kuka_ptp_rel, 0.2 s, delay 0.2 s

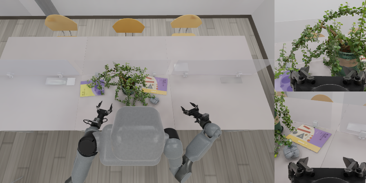R joints 83 -74 -86 115 3 -29 -80, 286 -454 218, 73 32 -60, 38 -93 -2, 89. L joints 123 -69 -43 -136 -14 5 5, 309 225 223, 91 -22 -34, -25 -97 -4, 89. Camera 12 -38 1338, 33 0 -94, -1 -100 0

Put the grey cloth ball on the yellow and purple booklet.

L: PTP_REL {A1 -4.07, A2 11.99, A3 -5.65, A4 4.56, A5 -2.74, A6 5.54, A7 8.77}
